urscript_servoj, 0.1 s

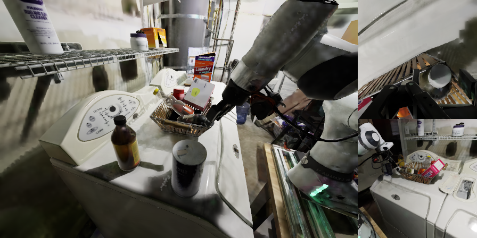R joints 17 -27 4 -156 -25 143 64, 425 121 120, 37 -16 -92, 39 92 -1, 53. Camera 380 529 356, 35 -78 -52, -90 -43 5
servoj([0.2979, -0.4758, 0.0773, -2.7142, -0.4420, 2.4986, 1.1095])
rq_move(93)

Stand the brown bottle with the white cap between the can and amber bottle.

servoj([0.2776, -0.4448, 0.0897, -2.7037, -0.4585, 2.5128, 1.1507])
rq_move(91)
